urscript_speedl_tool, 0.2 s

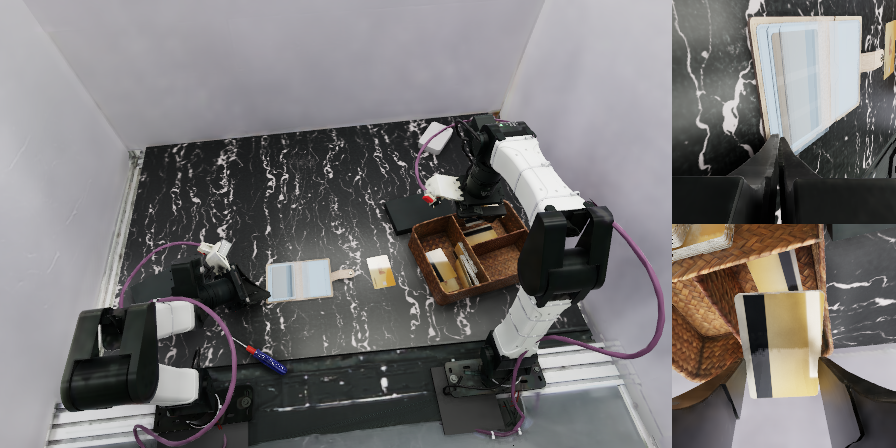R 321 745 512, 2 100 6, -8 -6 99, 54. L -193 873 366, 63 54 56, 66 -75 -3, 0. Camera 891, -2 84 54, 100 2 0

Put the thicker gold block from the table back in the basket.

speedl(in_tool([-0.029, 0.003, 0.008, 0.02, -0.04, -0.19]), a=5) # right
rq_move(111) # right
speedl(in_tool([0.001, 0.001, -0.001, 0.00, 0.00, 0.00]), a=5) # left
rq_move(255) # left
